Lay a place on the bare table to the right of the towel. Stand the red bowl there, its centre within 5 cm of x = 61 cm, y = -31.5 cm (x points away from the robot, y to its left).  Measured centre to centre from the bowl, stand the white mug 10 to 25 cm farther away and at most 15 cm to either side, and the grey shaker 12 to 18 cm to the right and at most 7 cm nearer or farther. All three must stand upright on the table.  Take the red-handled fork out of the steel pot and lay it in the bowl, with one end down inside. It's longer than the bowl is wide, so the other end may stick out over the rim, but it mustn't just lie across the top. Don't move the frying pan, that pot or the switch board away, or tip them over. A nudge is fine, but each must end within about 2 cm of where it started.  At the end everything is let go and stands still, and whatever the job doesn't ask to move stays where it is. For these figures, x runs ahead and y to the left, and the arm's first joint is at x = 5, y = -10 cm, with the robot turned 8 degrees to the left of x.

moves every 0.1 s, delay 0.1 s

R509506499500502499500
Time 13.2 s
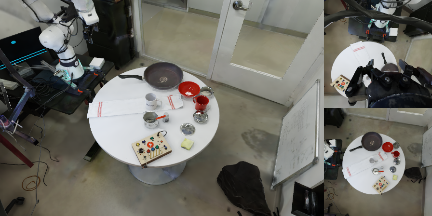C550 R398649511490595529522474594088e303584553

R518513498500504499500
R529521497500506498494
R538527497501508497494
R541529498501509497495
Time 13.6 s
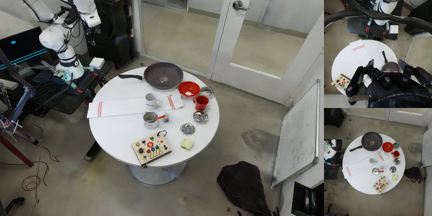C550 R402652509493596529524474593084e305584553

R543529498501510497495
R543528499501510497495
R543528499500511497495
R534521500500509498500
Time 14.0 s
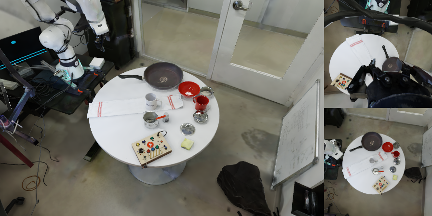C550 R414661508499596530531472591076e312582550

R534521500501509498500
R536521499501509497500
R540524498501510497500
R533520499500508498500
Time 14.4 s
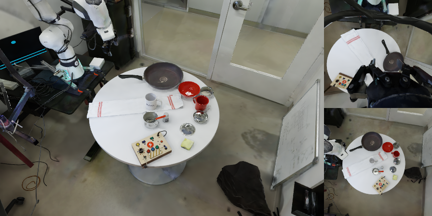C550 R424668507504595530537471588077e319581548

R534521499500508498491
R538522498501509498491
R542523497501510497493
R535519497501508498500
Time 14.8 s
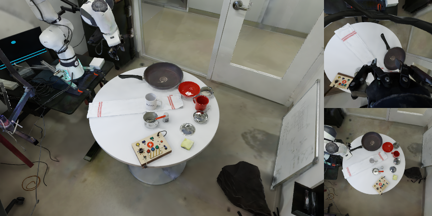C550 R433676506509595529543470585067e326582546

R537520497501508498496
R541520496501509497500
R545522496500510497500
R537518497500508498500
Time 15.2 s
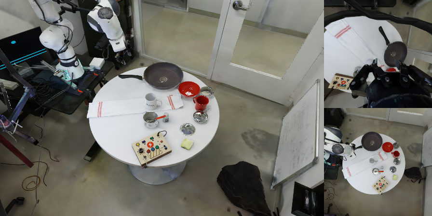C550 R442683505514595529548468582063e334582543

R539520497500508498495
R541521496501508497495
R545523495501509497500
R538519496501508498500
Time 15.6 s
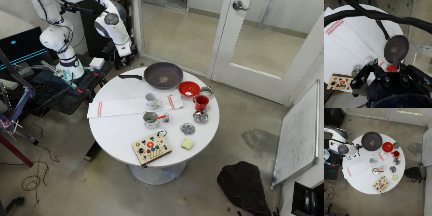C550 R452690505518594527553467578058e342584541

R540521495501508498500
R542521495501509497500
R546524495501510497500
R539520496501508498500
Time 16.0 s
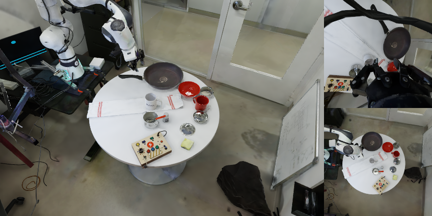C550 R462697503523594526558466574058e351587539

R540521496501508498491
R543522495500509497491
R547524494500510496493
R539520496501508497500
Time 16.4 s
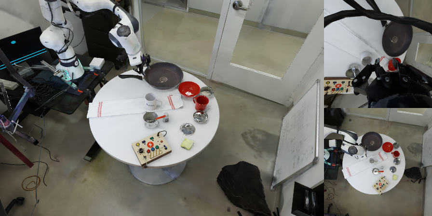C550 R472704502527593524562464570049e360591538

R540522496501508497500
R542522495501508497500
R547524494501508497500
R540520496501507498500
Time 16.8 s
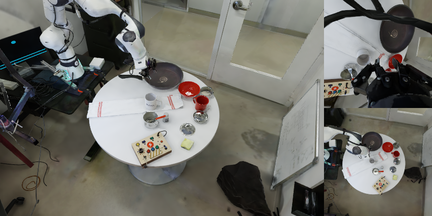C550 R481711501531593522566463566049e368596536

R542522495501506498495
R544523495501506497495
R548525494501507497495
R541521495501506498500
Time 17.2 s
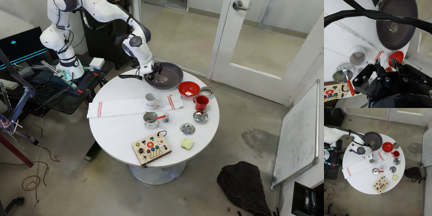C550 R491718500533592521568461562044e377603535

R542523495500505498500
R545523494500504498500
R549525494501504498500
R542521495501504498500
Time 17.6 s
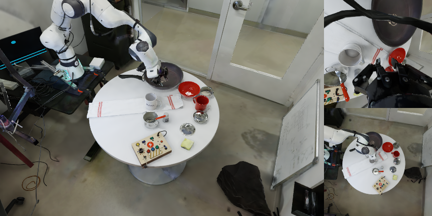C550 R500725499534592519570461560044e384611533

R542523495501503498500
R541522495501503498500
R540519495
R537517496
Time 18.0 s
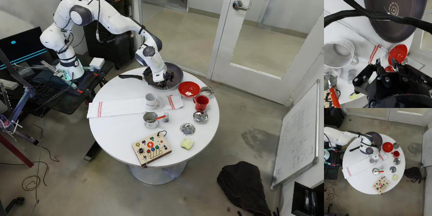C550 R509732498536591519570460559044e391620532

R532514497
R527512498
R522509499
R519507500
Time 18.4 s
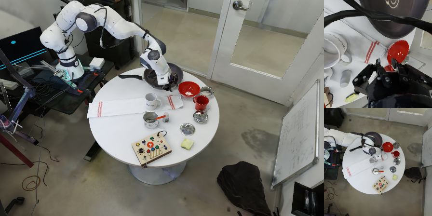C550 R517736497538591518570459558044e395628531

R516505499
R514505499
R513505499
R513505498
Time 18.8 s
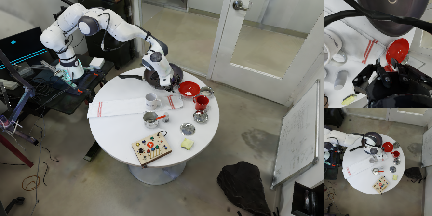C550 R520738497538591519570459558044e397633530

R510504498
R507502498
R504501498
R503500498
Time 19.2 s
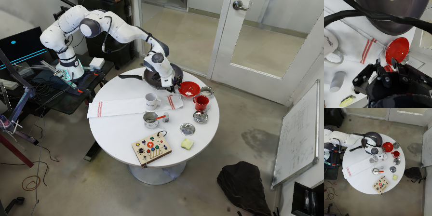C550 R522740497539590519570458558044e398636530

R502499498
R502499498
R502499497
R501500497
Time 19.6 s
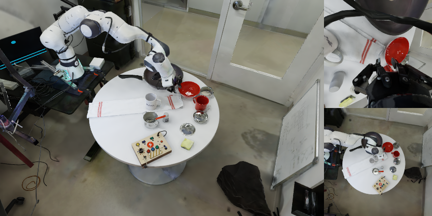C550 R523739497538591519571459558044e398637530

R500501498
hold
hold
hold
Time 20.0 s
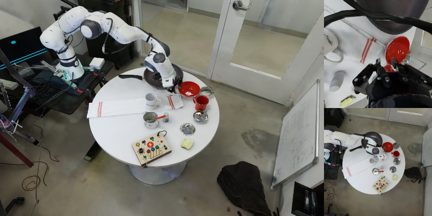C550 R523740496537591519571459557044e399638530

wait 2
R503504503
R507510506
R513520510
R517526513
R517526513
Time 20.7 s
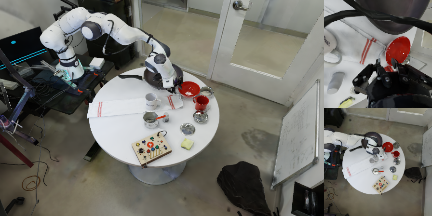C550 R524742497536591519571459557044e400640530

R517524511
R516520508
R514517506
R512514506
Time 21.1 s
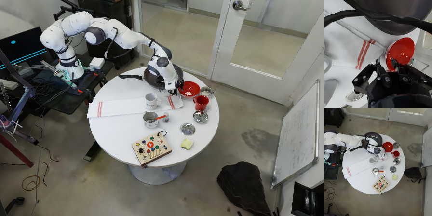C550 R527750500536591519571460557044e402648530

R511511506
R510509506
R509508506
R509509505
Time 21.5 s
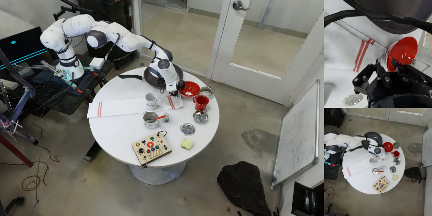C550 R529753501536591519571460557044e402653530

R508509505
R507507505
R506504504
R505501504
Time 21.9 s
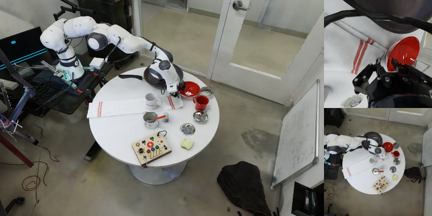C550 R530756501536591519571460557044e403657530

R504500504
R503499504
R503500504
R502500504
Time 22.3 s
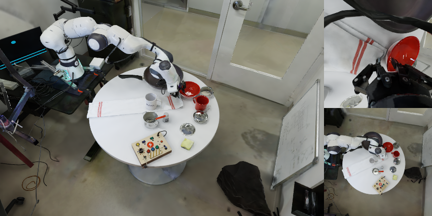C550 R531756501537591519571459557044e403658530

R502501503
hold
hold
hold
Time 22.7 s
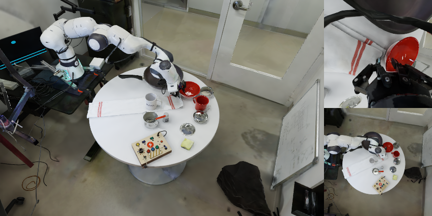C550 R531756502537591519571459557044e403658530

R500499499500500500460
R500499499500500500460
R500499499500500500460
R500500499500500500469
